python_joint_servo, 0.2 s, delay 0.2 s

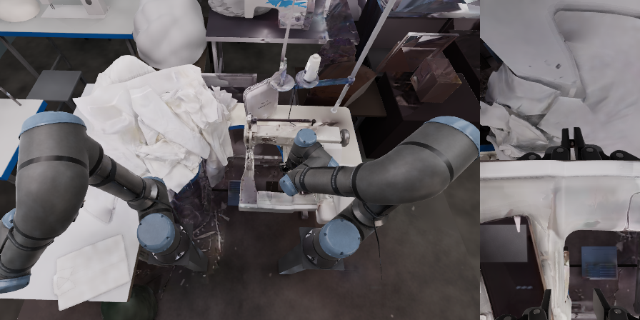R joints -52 -95 -146 -30 90 -143, 342 -210 118, 0 0 -100, 0 100 0, 44. L joints 22 -101 -124 -79 61 -38, 129 696 196, 63 -26 -73, 37 93 -1, 8. Camera -162 24 1166, 48 1 -88, 3 -100 0
right.servo_j([-0.915, -1.653, -2.540, -0.518, 1.568, -2.491])
right.gripper.move(0.044)
left.servo_j([0.379, -1.755, -2.160, -1.374, 1.057, -0.663])
left.gripper.move(0.008)

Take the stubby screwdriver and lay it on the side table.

right.servo_j([-0.918, -1.668, -2.542, -0.502, 1.568, -2.494])
right.gripper.move(0.043)
left.servo_j([0.542, -2.085, -1.998, -0.969, 0.859, -1.085])
left.gripper.move(0.000)
